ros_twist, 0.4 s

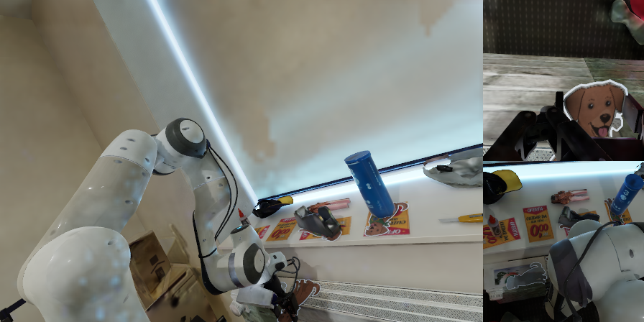R 376 96 -164, 1 0 -100, -17 98 0, 61. Camera 44 -459 400, 64 77 -4, 67 -59 -45

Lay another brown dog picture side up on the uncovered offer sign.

twist: {linear: {x: -0.003, y: -0.002, z: 0.007}, angular: {x: 0.00, y: 0.00, z: 0.00}}
gripper: {position: 0.021}
